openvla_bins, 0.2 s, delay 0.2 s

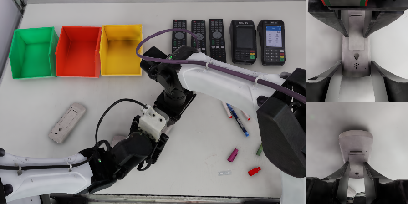R 40 49 711, 4 40 92, 80 54 -27, 24. L 3 102 706, 51 -38 77, 80 53 -27, 49. Camera 703, -4 -42 -91

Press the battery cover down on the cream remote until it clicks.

129 127 125 128 128 128 106 128 128 128 128 128 128 87
